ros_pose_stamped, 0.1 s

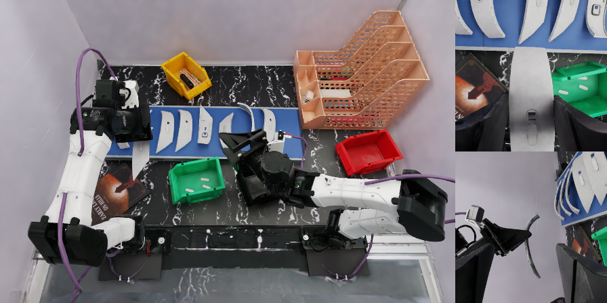R 216 24 241, 84 53 -13, -7 -13 -99, 65. L 255 267 223, 55 -10 -83, 3 -99 13, 45. Camera -203 36 946, 49 -2 -87, -2 -100 1
right_pose: {position: {x: 0.2156, y: 0.0242, z: 0.2408}, orientation: {x: -0.671, y: 0.341, z: -0.340, w: 0.565}}
right_gripper: {position: 0.0650}
left_pose: {position: {x: 0.2552, y: 0.2672, z: 0.2232}, orientation: {x: 0.956, y: 0.032, z: 0.285, w: 0.061}}
left_gripper: {position: 0.0451}

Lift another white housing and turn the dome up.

right_pose: {position: {x: 0.2330, y: 0.0344, z: 0.2313}, orientation: {x: -0.718, y: 0.314, z: -0.363, w: 0.504}}
right_gripper: {position: 0.0660}
left_pose: {position: {x: 0.2612, y: 0.3029, z: 0.2087}, orientation: {x: 0.952, y: 0.026, z: 0.304, w: 0.008}}
left_gripper: {position: 0.0002}
